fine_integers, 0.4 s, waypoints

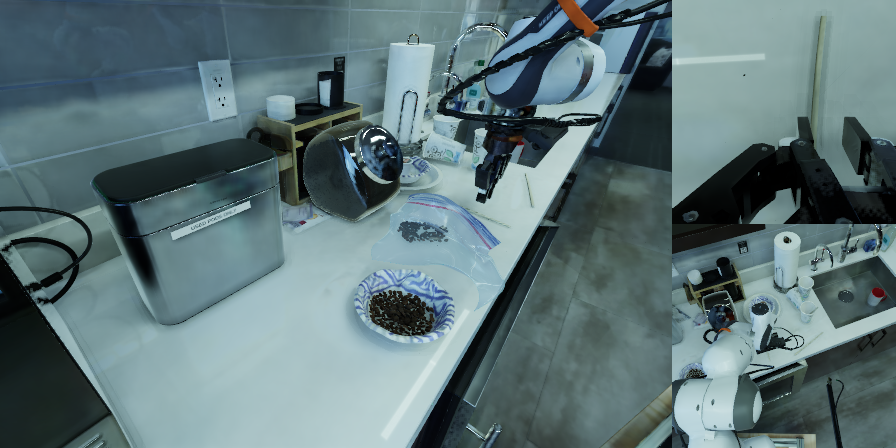R 519 -41 56, 0 1 -100, -34 94 1, 28. Camera 81 566 402, 75 -38 -54, -44 -90 1
51929,-4094,5570,-5389,30948,86,2789

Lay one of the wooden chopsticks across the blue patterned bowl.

53224,-3686,1364,-5199,31002,-52,2845
